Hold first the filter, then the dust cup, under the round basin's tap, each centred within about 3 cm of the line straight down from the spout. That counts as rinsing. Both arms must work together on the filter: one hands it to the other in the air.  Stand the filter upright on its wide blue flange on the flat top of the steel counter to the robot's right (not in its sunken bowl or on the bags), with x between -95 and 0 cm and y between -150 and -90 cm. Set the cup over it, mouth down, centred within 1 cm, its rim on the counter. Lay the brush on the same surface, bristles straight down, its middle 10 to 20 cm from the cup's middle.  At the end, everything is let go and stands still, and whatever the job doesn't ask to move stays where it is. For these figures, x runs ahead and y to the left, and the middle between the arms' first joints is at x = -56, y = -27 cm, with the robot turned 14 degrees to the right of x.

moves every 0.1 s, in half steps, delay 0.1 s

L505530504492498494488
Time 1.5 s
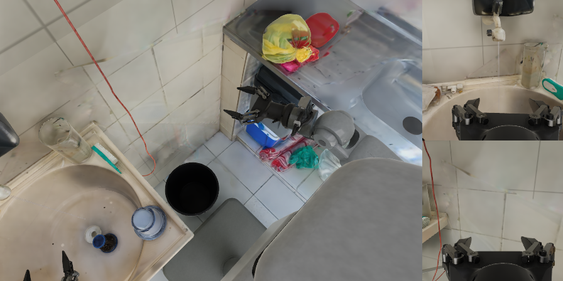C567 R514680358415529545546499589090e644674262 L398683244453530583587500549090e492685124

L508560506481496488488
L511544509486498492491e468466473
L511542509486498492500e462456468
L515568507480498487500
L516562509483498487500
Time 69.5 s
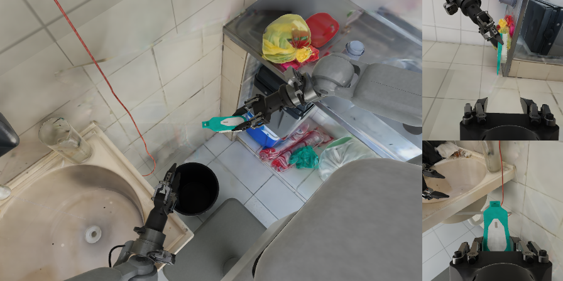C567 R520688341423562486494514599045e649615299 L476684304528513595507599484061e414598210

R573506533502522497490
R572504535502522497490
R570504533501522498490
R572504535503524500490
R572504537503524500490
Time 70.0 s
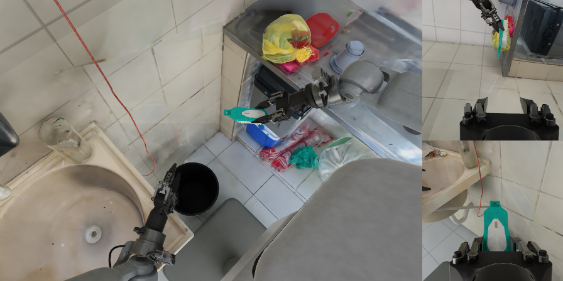C567 R536689349422563502512511599045e652610284 L476684304528513595507599484061e414598210

R572504535501522498490e509498442
R570504536503522500490e507502445
R570502536504522498490
R573504536504522498490
R573504536503522500490
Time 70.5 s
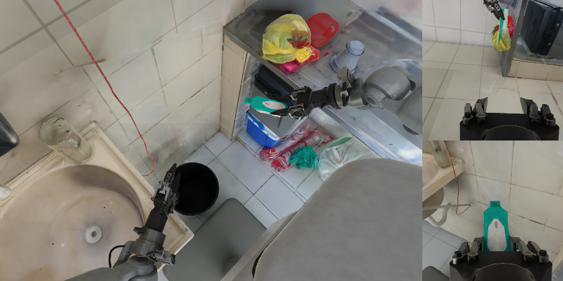C567 R553690358425564518529508595045e654608271 L476684304528513595507599484061e414598210

R572504535501522498490
R570502536501522498490
R570504536503522500490
R572504535503522500490e501512463
R570506533503522500490e501514466
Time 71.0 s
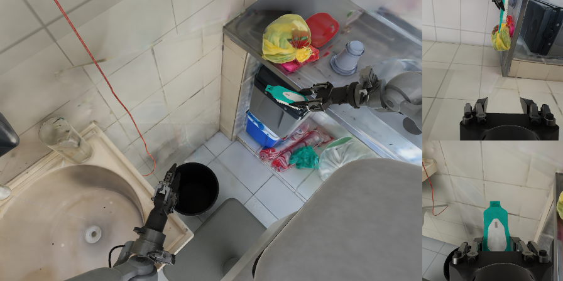C567 R569691366430564532546506589045e654608263 L476684304528513595507599484061e414598210

R570506536504522498490
R569508535503522500490
R569510535503522500490
R570512536503522500490 Le504494508
R567512534503522500490 Le504494508
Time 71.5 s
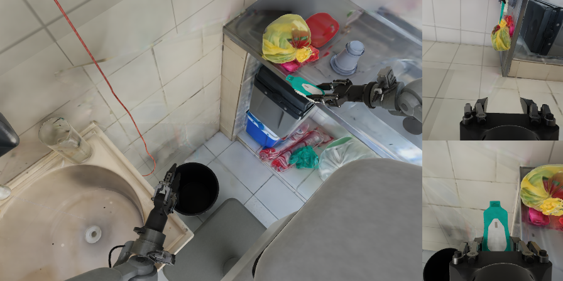C567 R586693375438563547562503579045e654610257 L476684304528513595507599484061e414598210

R566514535503522500490
R566516535503520500490
R566516535503520500490
R563524536503520500490e506528499
R557530534502518501490e506532502
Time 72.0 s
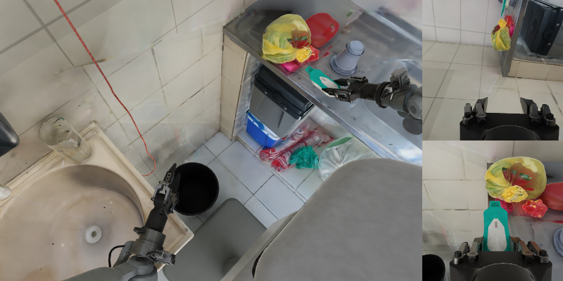C567 R602697384448562559575500566045e655613256 L476684304528513595507599484061e414598211

R551530532502516501490
R531520522500510500490
R515524514
R509532512500502500490
R510534510
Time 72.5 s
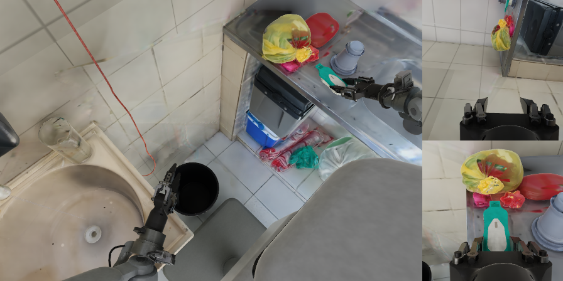C567 R610703389453562563580499560045e655617258 L476684304528513595507599484061e414598211

R507528508500502500490
R505522506
R504518505
R504516505
R504516505500502500490
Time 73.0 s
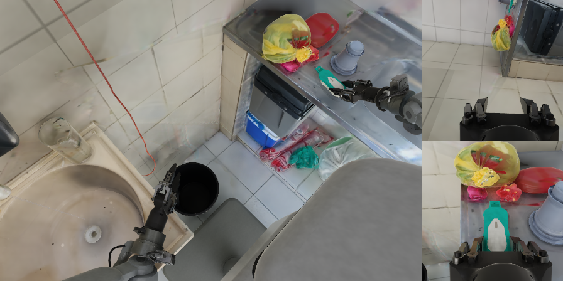C567 R612708390454562564581499559045e656620260 L476684304528513595507599484061e414598211

R502516507
R502516507
R502510504
R500504500
hold
